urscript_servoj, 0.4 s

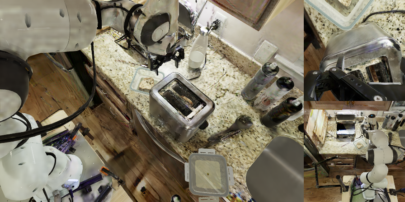R joints -16 4 16 -117 -9 123 115, 576 -29 247, 3 -11 -99, 93 -35 6, 88. Camera 196 -345 872, 32 35 -88, 73 -68 0
servoj([-0.2773, 0.0717, 0.2708, -2.0352, -0.1573, 2.1521, 2.0110])
rq_move(0)

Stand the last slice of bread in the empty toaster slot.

servoj([-0.2326, 0.0209, 0.3057, -2.0998, -0.0442, 2.1854, 2.2034])
rq_move(1)
